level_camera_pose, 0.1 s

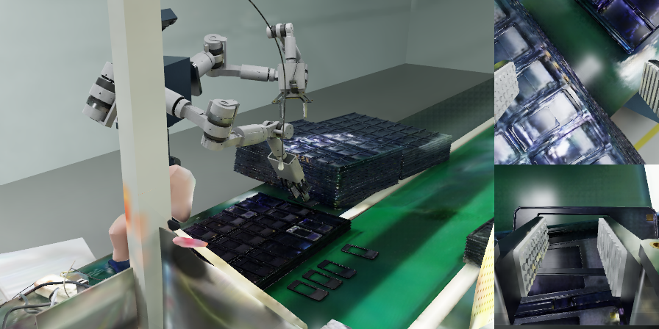R 186 767 1789, 38 85 37, 70 0 -72, 36. L 169 547 1999, 4 94 -34, -99 1 -10, 79. Camera 849, 0 34 94, 100 0 0
R546692697538585537570500428036 L542637750504594466401501490079

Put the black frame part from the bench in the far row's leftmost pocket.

R548692694537585537570500429048 L543637750504594466401500489081
